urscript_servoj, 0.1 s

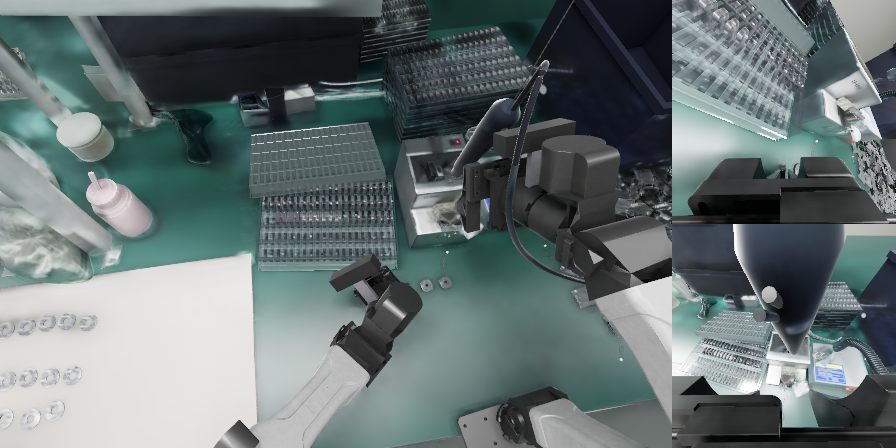R joints -1 71 72 -41 -1 1, 335 -330 246, 77 -6 -64, -9 -100 -2, 74. L joints -57 129 86 5 -18 -64, 288 -212 27, 62 -52 -59, -6 -78 62, 11. Camera 150 -13 788, 39 -14 -91, -35 -94 0
servoj([-0.0144, 1.2379, 1.2646, -0.7202, -0.0184, 0.0105]) # right
rq_move(0) # right
servoj([-0.9973, 2.2532, 1.4966, 0.0881, -0.3086, -1.1151]) # left
rq_move(216) # left

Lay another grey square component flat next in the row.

servoj([-0.9898, 2.2090, 1.4808, 0.0640, -0.3021, -1.1098]) # left
